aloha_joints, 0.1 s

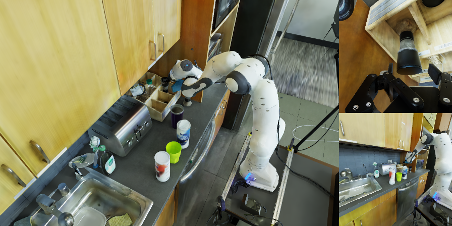R joints -9 21 -14 -113 -33 173 44, 707 -260 291, 56 -36 -75, 54 84 1, 70. Camera 80 853 1282, 34 -61 -72, -88 -48 0
[-0.155, 0.369, -0.243, -1.979, -0.573, 3.023, 0.760, 0.81]

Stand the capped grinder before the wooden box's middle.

[-0.173, 0.446, -0.230, -1.911, -0.552, 3.034, 0.747, 0.81]
